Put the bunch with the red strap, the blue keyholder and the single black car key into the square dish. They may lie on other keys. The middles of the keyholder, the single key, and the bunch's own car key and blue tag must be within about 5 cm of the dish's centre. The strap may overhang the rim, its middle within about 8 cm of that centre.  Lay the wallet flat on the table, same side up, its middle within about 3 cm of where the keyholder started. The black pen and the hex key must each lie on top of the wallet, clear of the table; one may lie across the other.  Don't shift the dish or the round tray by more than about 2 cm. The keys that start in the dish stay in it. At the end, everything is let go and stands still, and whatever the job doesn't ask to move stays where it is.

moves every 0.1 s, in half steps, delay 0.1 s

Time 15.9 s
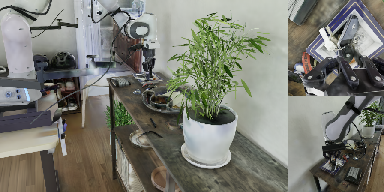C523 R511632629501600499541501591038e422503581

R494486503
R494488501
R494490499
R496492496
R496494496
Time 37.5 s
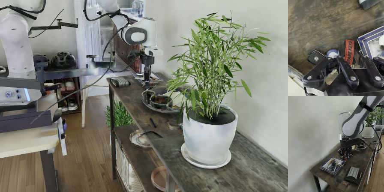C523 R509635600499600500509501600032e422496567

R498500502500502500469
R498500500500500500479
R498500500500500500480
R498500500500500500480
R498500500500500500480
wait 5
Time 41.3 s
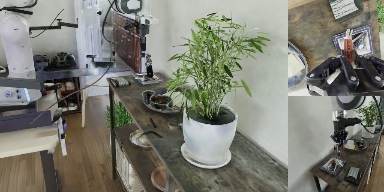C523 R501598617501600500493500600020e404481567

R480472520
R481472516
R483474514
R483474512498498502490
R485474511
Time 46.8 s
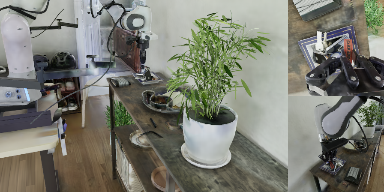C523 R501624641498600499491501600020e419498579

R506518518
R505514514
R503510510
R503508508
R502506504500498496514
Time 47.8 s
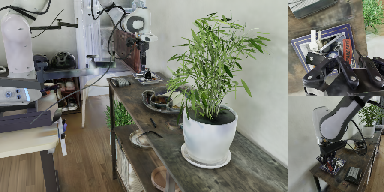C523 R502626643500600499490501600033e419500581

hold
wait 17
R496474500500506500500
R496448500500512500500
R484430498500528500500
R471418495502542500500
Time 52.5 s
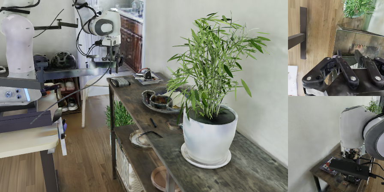C523 R458630632498600499588502548037e398482579

R507520511502514496500
R507514513502510496500
R509508513504508496500
R511502513504506496500
R511500513504506496500
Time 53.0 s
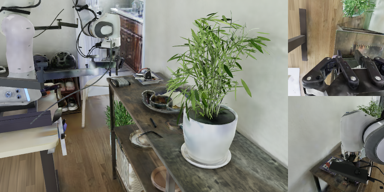C523 R458633632498600499589502545037e399483580

R509500513504506496500
R509500513502506496500
R507502511
R505502508
R505502506
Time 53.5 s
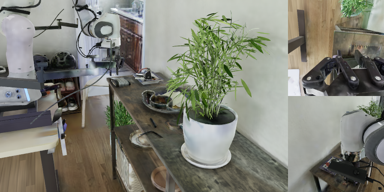C523 R458632633499600500590501543037e399483580

R504502504
R504500502
hold
hold
hold
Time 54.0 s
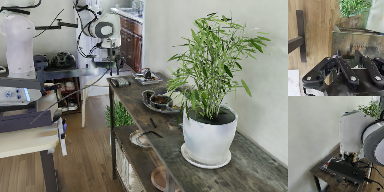C523 R459633633500600500591500542037e399484581

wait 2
R498510498
R498522498
R500532498
R502538500
R504530500
R504518500
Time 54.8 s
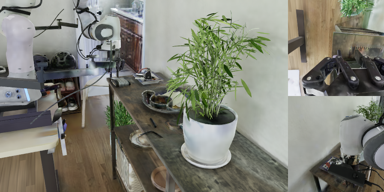C523 R459637633499600499591501542037e401485583

R506506497
R507498493
R511494485502496500500
R512492475502492500500
R513492465502482500500
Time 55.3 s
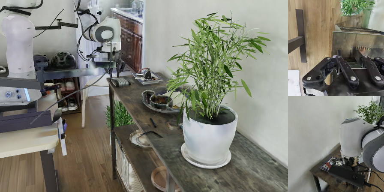C523 R460638632499600499591501542037e402486583

R512490455502474500500
R515490444502474500500
R516490436502476500500
R518488434502480500500
R520486434504482500500
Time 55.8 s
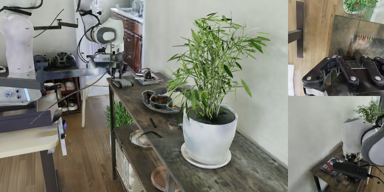C523 R465639623499600499585501552037e404486580

R520486436502486500500
R522486436502488500500
R522486440502492500500
R522484440502492500500
R524484439502492500500
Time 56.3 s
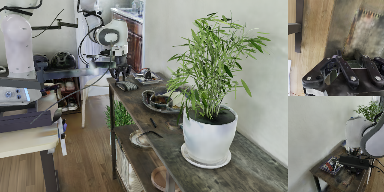C523 R471639613499600499584501555037e407486576

R524486439502494500500
R526488439502494500500
R527486441502494500500
R518486456502494500500
R518486462
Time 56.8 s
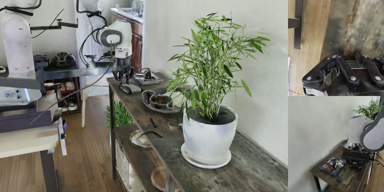C523 R477639603499600499583501556037e409486572

R517488466
R517488466
R513488471
R513490473
R510490477
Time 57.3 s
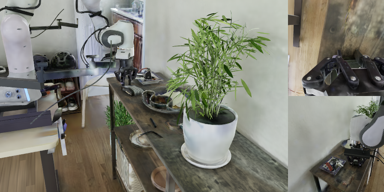C523 R480638598500600499583501556037e410486570

R510490477
R510492477
R510492475
R510494477
R506494481
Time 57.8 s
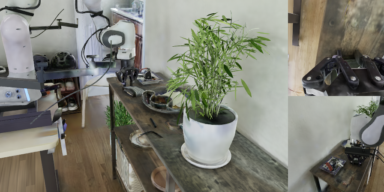C523 R482638595500600499583500556037e410486569

R503494486
R499496490
R499496492
R499496492
R499496492
R497496492
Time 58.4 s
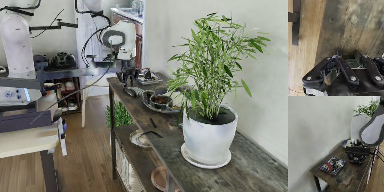C523 R483638594500600500582500557037e410486568

R497496494
R496496498
R496496502
R496496504
R496496504
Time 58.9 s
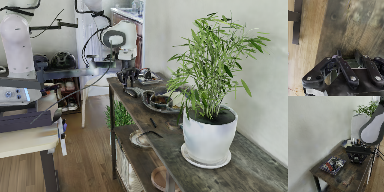C523 R483638593499600499582501558037e411486568

R498496502
R498496500
R498496500
hold
hold
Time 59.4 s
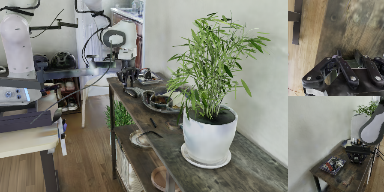C523 R483637594499600500582501558037e410486568

hold
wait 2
R498470498500506500500
R498440498500512500500
R502408482500526500500
R505388463500540498500
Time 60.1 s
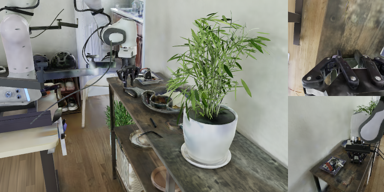C523 R483632594499600500584501554037e407483566

R508410435500544498500
R508440417500544498500
R509468409498540500500
R511490405498538500500
R515500404498536500500
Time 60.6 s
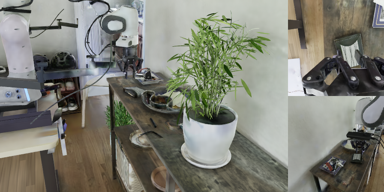C523 R486619580499600501595501532037e399477560

R517504406498536500500
R513504430500526498500
R516502432500526498500
R517502428498528498500
R520502416498532498500
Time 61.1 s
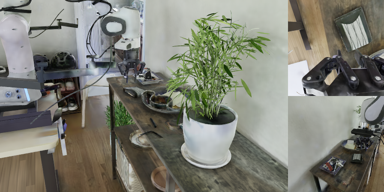C523 R488619564499600501599501515037e400477557

R520504432498526498500
R521504430498526498496
R525504425498528498500
R532504415498532500500
R529506429498526500500
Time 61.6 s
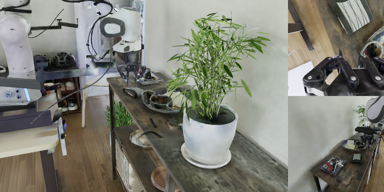C523 R490618550500600501600500499033e400477554

R533508427498526500500
R535512422498528500500
R538512410496532500500
R533514427496526500500
R535514424496526500500
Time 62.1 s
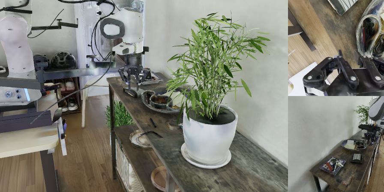C523 R492617536500600502599500483033e402478551

R535514420496528502500
R537514408496532502500
R535514424496526502500
R537514420496526500500
R536514416496528500500
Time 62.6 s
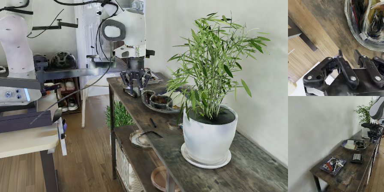C523 R495617522500600502595500468033e405480548

R537514406496532502500
R533514423496526502500
R534516418496526502495
R536516414496528502495
R539516404496532502500
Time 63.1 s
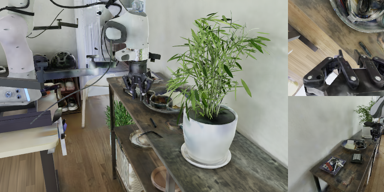C523 R498617509500600502589501454028e409483545

R534516418496526502500
R534516416494526503500
R536516412494528503500
R539516402494532503500
R534516418496526502500
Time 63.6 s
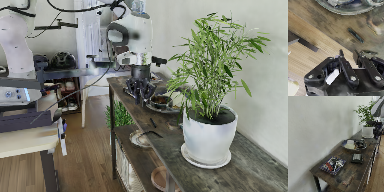C523 R501617495501600502580501440028e414487541

R533530423496526502500
R530540431496528502500
R528546437494528503500
R527544441494526503500
R524538452494520503500
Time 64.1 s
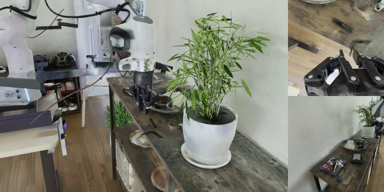C523 R504621484501600503570501428028e419492538

R522536462494516503500
R519536472494514503500
R516534476494514503500
R514534479494512503500
R514534479494512503500
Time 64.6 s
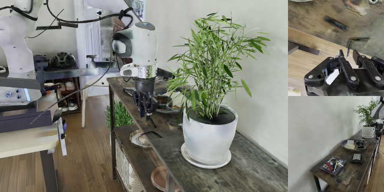C523 R505625482500600503564502423028e422495537

R514534477494512501500
R514532477494512501500
R514528477494508501500
R516522476494506501500
R516518478494504501500
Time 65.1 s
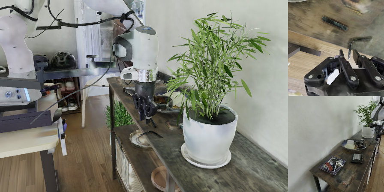C523 R505628481500600503561503421028e424497536

R516516478494504499500
R514514481494504501500
R512514481494504501500
R510514483494504501500
R509512487494502501500
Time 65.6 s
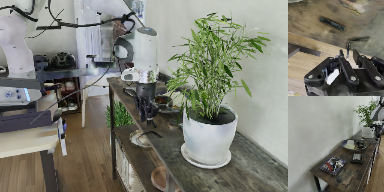C523 R506629480500600502560502420028e425499536

R505506491
R504502496
hold
R498496500
R496496502
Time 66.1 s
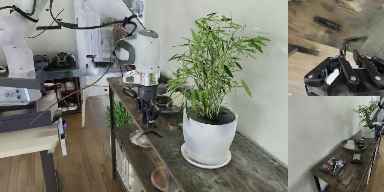C523 R507630478500600501560501420028e426500536

R496496502
R496498500
R494498501
R494498501
R494498501
R494498501
R494512503
R494524503
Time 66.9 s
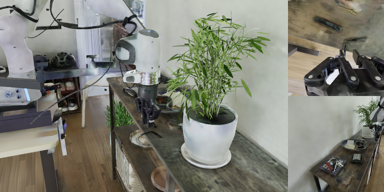C523 R507630478500600500560500420028e426500537

R496524502
R498530502
R502534504
R504534504
R504528504
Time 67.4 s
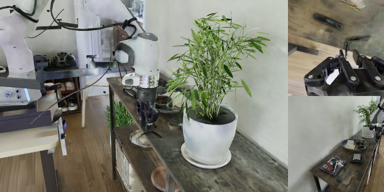C523 R506634478499600499560500420028e427502537

R506526503
R506524503
R508526503
R508528503
R508526503504502496500
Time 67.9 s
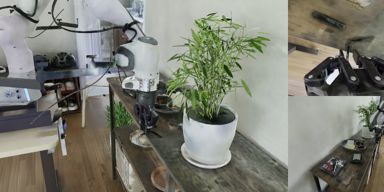C523 R505637478498600498560500420028e428503537

R508520503506502495500
R510514503506502495500
R510510503506502495500
R510508503506502495500
R511508505506502495472
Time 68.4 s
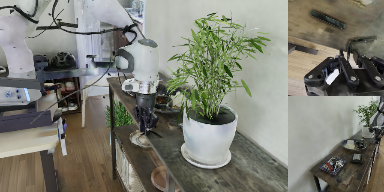C523 R505638478498600498560500420028e429504536

R510508503506500497472
R508508503504498498475
R506502503504498498484
R504502502502498498493
R504502504502498500493
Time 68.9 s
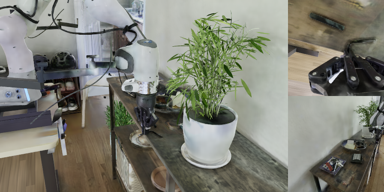C523 R506638478500600500559500419007e429504535

R504502504502498500493
R504502504
R504502504
R504502504
R504502504
R504502504
R504502504
R504502504
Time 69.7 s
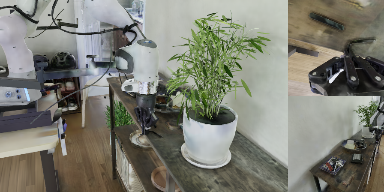C523 R506638478500600500559500419007e429504535

R504502504
R504502504
R504502504
R504502504
R502502504
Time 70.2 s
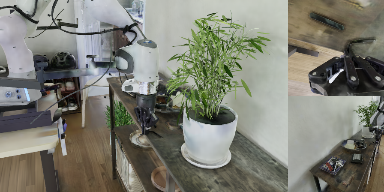C523 R506638478500600501559501420007e429504535

R502502504
R496502498
R489502493
R487502491
R487502491
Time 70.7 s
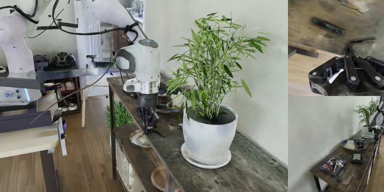C523 R508638480501600501560501420007e429504535

R487480493498498502494
R487456493
R487420495498484504494
R492384501496472504494
R492362521496460504494
R488356539497454506494
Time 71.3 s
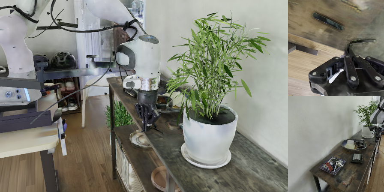C523 R507630478499600500567501426007e426501536

R478384566497454506494
R468418585497456506494
R460448588497462506494
R457466593497464506494
R457472595497464506494
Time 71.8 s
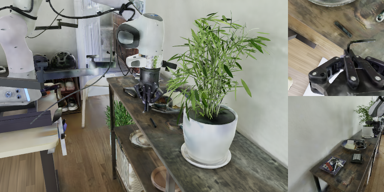C523 R507618491495600499584504445007e420492541

R459472596496464504494
R461472598496464502494
R463470598496464500494
R465470598494464501494
R465472598494464499494
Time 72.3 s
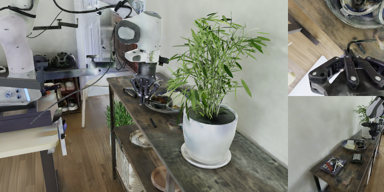C523 R502618509490600498593508464007e415487547

R467472598496464498494
R467472596496464498494
R467472594496464498494
R469472591496462498494
R469474593496462498494
